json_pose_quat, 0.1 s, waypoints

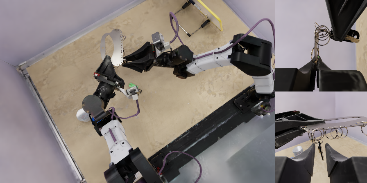R 407 139 212, 48 80 36, 88 -46 -14, 22. L 434 191 241, 55 -83 5, -2 -7 -100, 2. Camera 159 252 809, 20 -14 -97, -55 -83 0
{"right": {"position": [0.407, 0.139, 0.212], "rotation": [0.459, -0.511, -0.244, -0.684], "gripper": 0.022}, "left": {"position": [0.434, 0.191, 0.241], "rotation": [0.192, -0.216, 0.656, -0.698], "gripper": 0.002}}

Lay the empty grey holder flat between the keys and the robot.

{"right": {"position": [0.410, 0.141, 0.215], "rotation": [0.459, -0.506, -0.242, -0.689]}, "left": {"position": [0.437, 0.194, 0.240], "rotation": [0.199, -0.221, 0.655, -0.694], "gripper": 0.000}}
